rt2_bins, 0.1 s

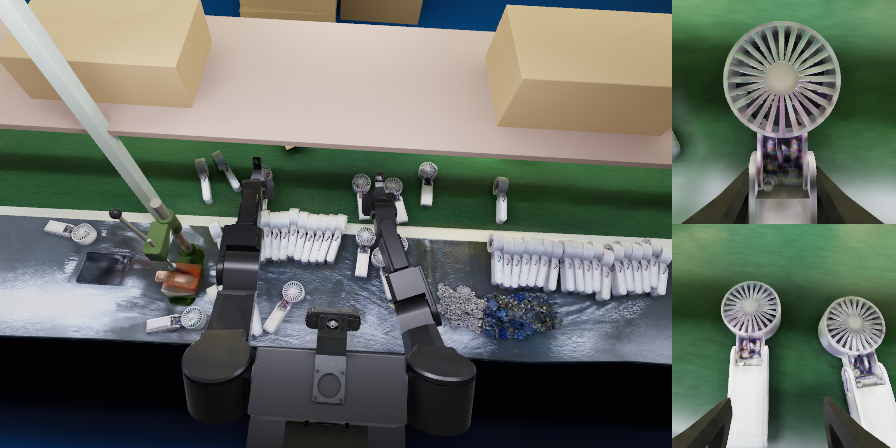R 637 -121 92, 71 7 -70, 11 -99 0, 57. L 690 278 32, 56 5 -83, 8 -100 -1, 37. Camera -92 -1 1268, 47 1 -88, 5 -100 2

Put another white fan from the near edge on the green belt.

0 128 128 128 128 128 128 107 127 129 127 128 129 128 114
